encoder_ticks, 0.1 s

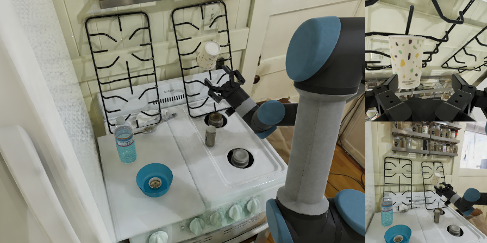R joints -210 -70 130 -93 52 4, 628 -36 250, 88 20 43, -8 96 -28, 85. Camera -51 533 815, 62 -39 -68, -53 -85 0
-345,1254,3525,988,2641,2088,85

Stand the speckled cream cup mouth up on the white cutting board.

-362,1259,3535,997,2681,2090,85
